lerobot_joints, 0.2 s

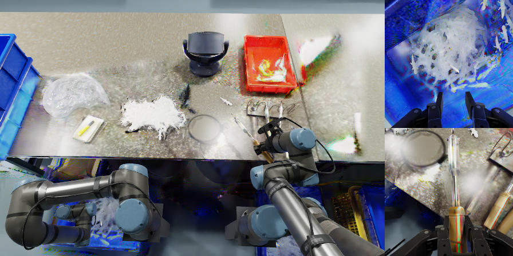R joints -76 -62 -149 -39 98 -19, 334 -269 874, 32 21 -92, 56 -83 0, 29. L joints 10 -182 -96 9 91 -228, 43 741 252, 0 0 -100, -52 -85 0, 40. Camera -80 20 1813, 47 2 -88, 4 -100 -1
{"right_j1.pos": -76.3, "right_j2.pos": -61.8, "right_j3.pos": -149.4, "right_j4.pos": -38.8, "right_j5.pos": 98.0, "right_j6.pos": -19.2, "right_grip.pos": 33, "left_j1.pos": 10.4, "left_j2.pos": -181.5, "left_j3.pos": -96.3, "left_j4.pos": 9.4, "left_j5.pos": 90.6, "left_j6.pos": -228.4, "left_grip.pos": 46}

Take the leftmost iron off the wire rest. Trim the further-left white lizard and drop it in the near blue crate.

{"right_j1.pos": -76.3, "right_j2.pos": -61.8, "right_j3.pos": -149.4, "right_j4.pos": -38.8, "right_j5.pos": 98.0, "right_j6.pos": -19.2, "right_grip.pos": 0, "left_j1.pos": 9.1, "left_j2.pos": -172.9, "left_j3.pos": -98.4, "left_j4.pos": 2.9, "left_j5.pos": 90.7, "left_j6.pos": -229.0, "left_grip.pos": 46}
